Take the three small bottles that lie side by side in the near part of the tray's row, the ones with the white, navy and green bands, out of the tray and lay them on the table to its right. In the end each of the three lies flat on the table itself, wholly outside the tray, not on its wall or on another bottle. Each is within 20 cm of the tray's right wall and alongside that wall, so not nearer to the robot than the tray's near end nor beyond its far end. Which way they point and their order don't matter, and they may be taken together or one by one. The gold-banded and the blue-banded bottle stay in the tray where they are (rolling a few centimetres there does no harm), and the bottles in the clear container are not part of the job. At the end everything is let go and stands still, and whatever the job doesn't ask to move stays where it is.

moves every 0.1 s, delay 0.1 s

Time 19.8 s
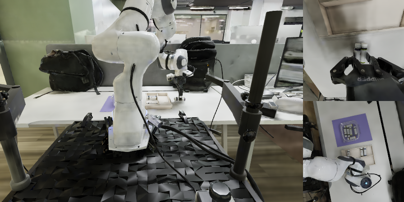C520 R549605547502600496511503599044e498462476

R501511509504499502490
R500510509504499502490
R500509509504499503490
R500508509504499503490
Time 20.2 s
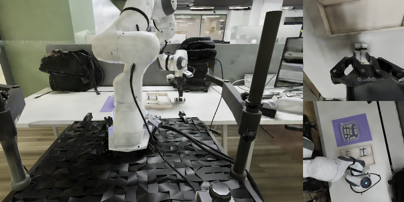C520 R550606548502600497511503599044e499463476

R500508509503499503490
R501508507503499502490
R502506505
R501504503
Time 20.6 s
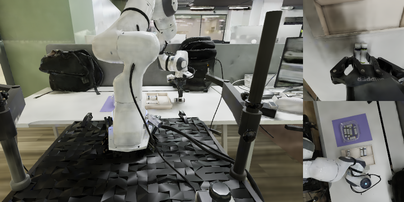C520 R549607549500600499510501599044e500464477

hold
hold
R498501499499500500460
R498501499499500500460
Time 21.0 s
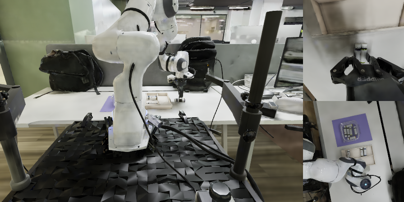C520 R550608550500600500510500600043e501465477

R499501499499500500460
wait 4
R499500499499500500517
R499500499499500500518
R499500499499500500517
R500500499499500500514
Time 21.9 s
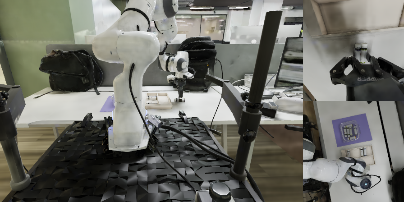C520 R549608550499600500510500600053e500465477

R501498499
R502497499
R503497499
R502497499
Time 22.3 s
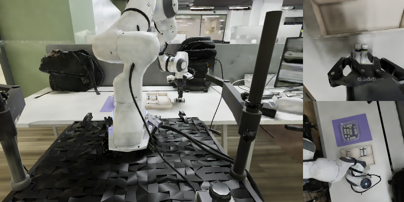C520 R549609550499600500509500600061e500465477

R502497499
R501498499
R500498499
R499499499
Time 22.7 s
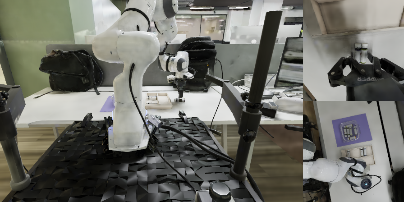C520 R550608550499600499510501600061e500465477

R499492499
R499485499
R499471499
R499458498
R489458494
R478464489
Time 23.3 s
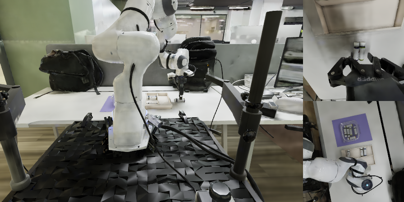C520 R550602551500600500509501600061e499462476

R465475481500500500482
R455483475500500500482
R455487473500501499482
R455488474
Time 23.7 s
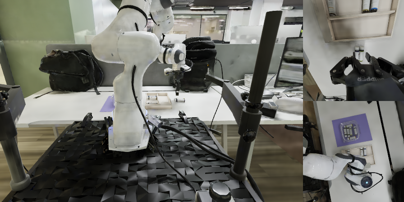C520 R541595549498600499509501600044e494455472

R456489474
R460490476
R460492475
R459493475
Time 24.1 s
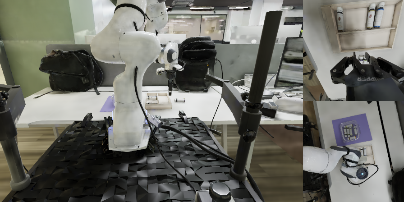C520 R528594545498600498509502600043e488450469

R462494477
R460495477
R458496477
R461496478
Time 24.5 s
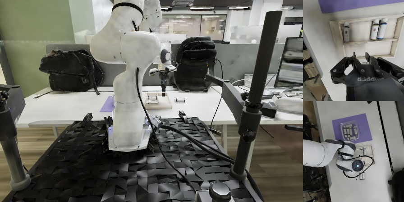C520 R516594540498600498510502599043e483446466

R462498478
R465500480
R469500482
R478499486
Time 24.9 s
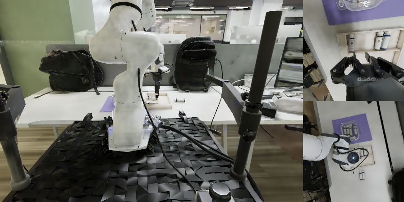C520 R505596535499600497510503599043e479444465

R481499488
R484499490
R485500491
R487498493
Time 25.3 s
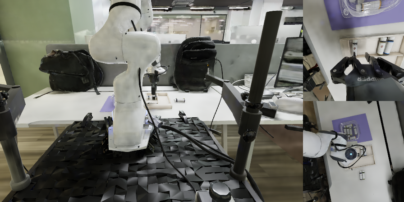C520 R500598533500600497510503599043e477444464

R490500495
R493502496
R494504497
R495507497
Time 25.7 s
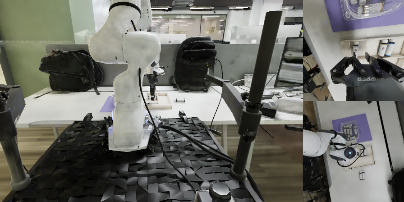C520 R499598532500600497509503600043e476444465

R495509497
R495510498
R496509499
R496507499
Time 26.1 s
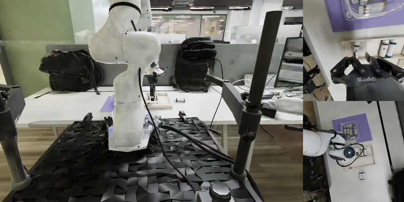C520 R498600531500600498509502600043e476444465

R496505500
R496504500
R496504500
R497504499
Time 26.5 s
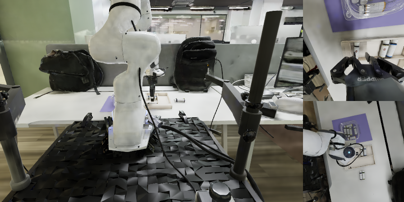C520 R498600531500600498509502600043e476444465

R498503499
hold
hold
hold
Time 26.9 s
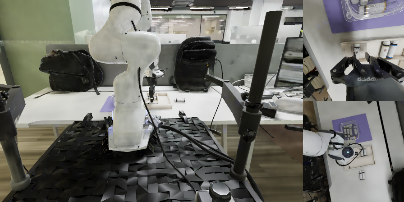C520 R497601531500600500510500600043e477445466

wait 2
R501498498
R502498495
R502499495
R502501495
R501500497
R500500498
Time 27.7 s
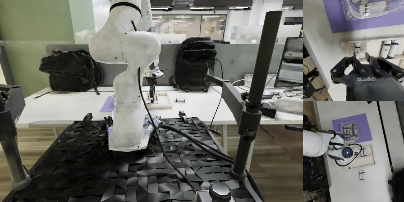C520 R498602530500600500511500599043e477445466

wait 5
R501502499
R502505499
R501508499
R501511500
R501511500
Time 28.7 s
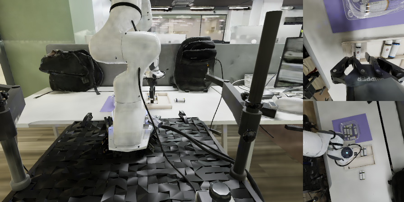C520 R498603530500600500511500599043e477445466

R501512501
R501513500
R502512499
R502513499
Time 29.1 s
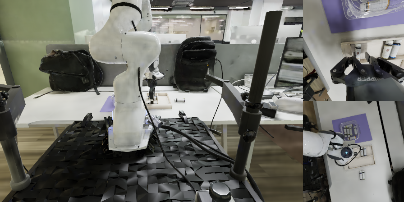C520 R498604530500600501511499599043e477446467

R502513498498498501500
R502513498498498501500
R502513497498498500500
R502513497497498500500
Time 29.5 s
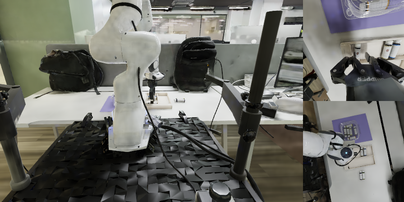C520 R498604530500600502511498599043e478446467

R501511498498498500500
R501511498498498500500
R501511498498498500500
R501510498
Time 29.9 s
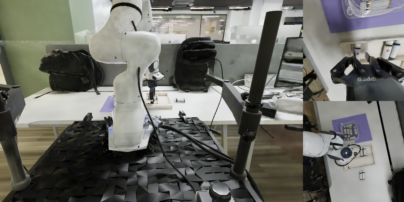C520 R498606530500600501510499599043e478447468

R501507499
R501501503
R501496505
R501495505
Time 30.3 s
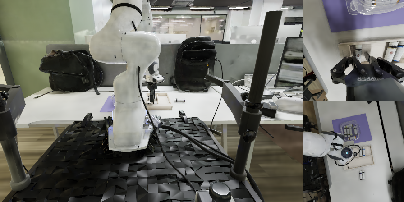C520 R498609528500600499509501600043e478449470

R501495505
R501495505500500500460
R501495505500500500460
R501495505500500500460
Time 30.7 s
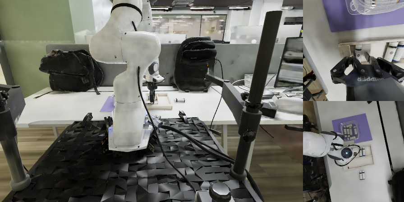C520 R498608529500600500509500600035e478449470

R500496501500500500474
R500496500500500500478
R500496500500500500478
R500496500500500500478
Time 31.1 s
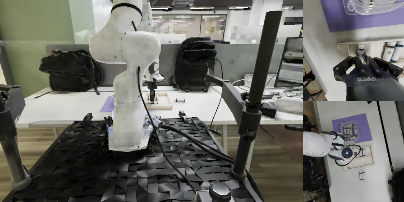C520 R498608530500600500509500600023e478449470

R500496500
R500496500
R500496500
R500497500
R500497500
R500497500
R500497500
R500497500
R500497500
R500497500
R500497499
R500498499
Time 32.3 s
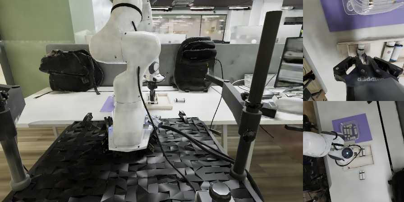C520 R498608530500600500509500600023e478449470

hold
R499500498
R499501498
R499501498
R499501498
R500501498
hold
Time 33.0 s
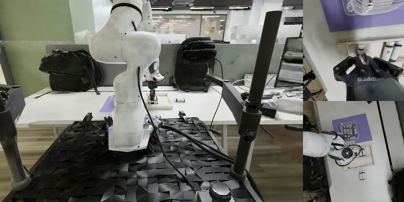C520 R498607530500600500509500600023e478448469

hold
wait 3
R500493501
R500486501
R499474500
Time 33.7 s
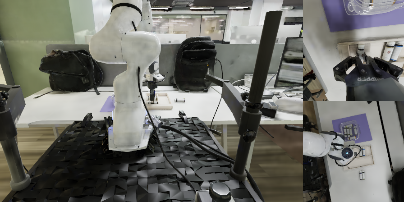C520 R498607530500600500509500600023e478447468

R498465499
R498459498
R498457497
R510466497
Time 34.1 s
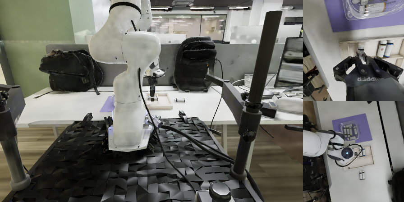C520 R498598531500600501509499600023e477443464

R523476497
R537489497
R547498498
R552502500
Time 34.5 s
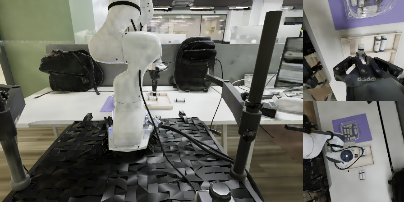C520 R503590530499600501510499599023e477439458

R554505504
R555508508
R555511511
R555516512
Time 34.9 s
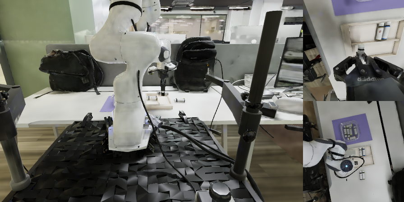C520 R518589528499600502510498599023e482439457

R555519512
R555521512
R540519511
R540521511
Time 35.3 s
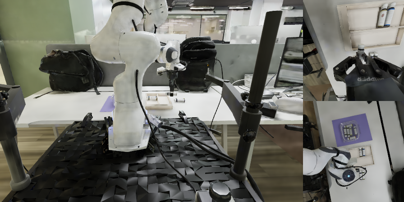C520 R532591529500600501509499600023e488442460

R540523512
R539523512
R537528511
R532531510
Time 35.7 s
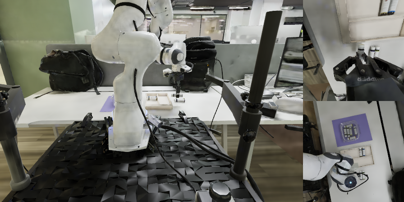C520 R542593529501600501509499600023e492446463

R525532510
R517532511
R510530511
R506527511
